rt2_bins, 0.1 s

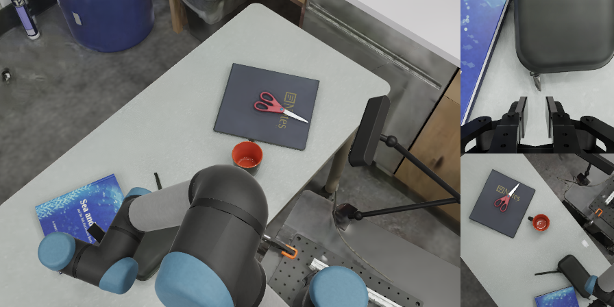R 516 176 63, -4 -20 -98, -98 19 0, 18. Camera 51 342 1304, 26 -43 -86, -85 -52 0

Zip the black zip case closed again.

0 128 127 128 128 128 128 201
